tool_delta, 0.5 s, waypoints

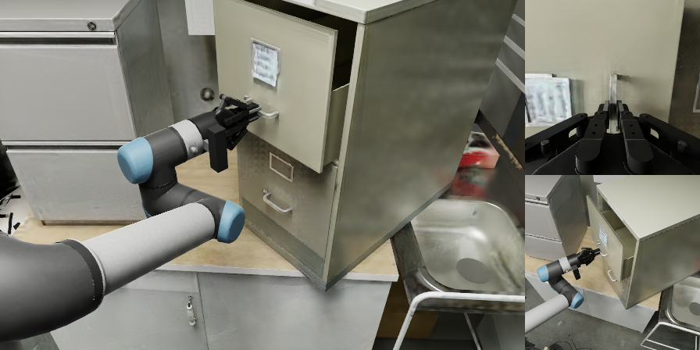R -21 442 803, 75 0 67, 0 100 0, 9. Camera 976, 0 61 79, 100 0 0

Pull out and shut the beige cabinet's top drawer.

R500500464500500500491
